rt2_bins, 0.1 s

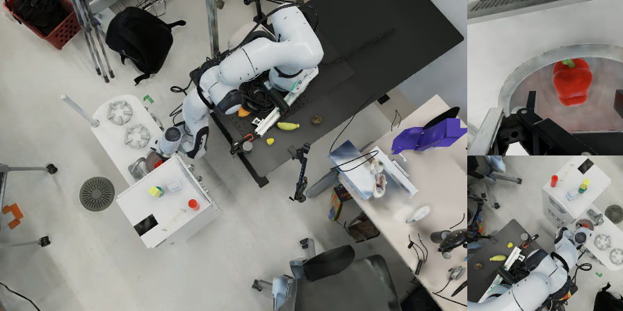R 682 -51 260, 37 -3 -93, 8 100 0, 82. Camera 535 456 2027, -11 -18 -98, -85 53 -1

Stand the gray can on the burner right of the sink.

0 123 129 140 129 130 131 17
